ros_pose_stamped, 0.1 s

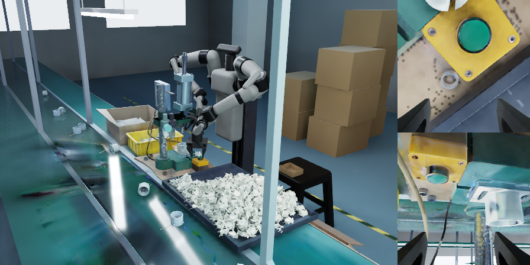R 241 -45 148, 66 9 -75, -14 99 -1, 55. L 348 195 98, -8 -8 -99, -73 68 0, 54. Camera 1281 1545 823, -54 -77 -34, -82 57 0
right_pose: {position: {x: 0.2409, y: -0.0447, z: 0.1477}, orientation: {x: -0.069, y: 0.932, z: 0.023, w: 0.355}}
right_gripper: {position: 0.0546}
left_pose: {position: {x: 0.3485, y: 0.1946, z: 0.0977}, orientation: {x: 0.398, y: -0.915, z: 0.022, w: 0.052}}
left_gripper: {position: 0.0537}

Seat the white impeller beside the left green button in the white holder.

right_pose: {position: {x: 0.2381, y: -0.0074, z: 0.1443}, orientation: {x: -0.087, y: 0.924, z: 0.032, w: 0.371}}
right_gripper: {position: 0.0550}
left_pose: {position: {x: 0.3526, y: 0.1951, z: 0.0930}, orientation: {x: 0.349, y: -0.936, z: 0.008, w: 0.049}}
left_gripper: {position: 0.0543}
